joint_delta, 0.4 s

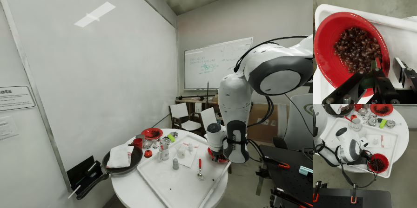R joints 23 58 -31 -134 -1 181 15, 411 -193 61, -7 -44 -90, 14 88 -44, 21. Camera 403 562 654, 53 -81 -24, -84 -53 -7

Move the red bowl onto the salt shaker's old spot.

R490505507510501498496479
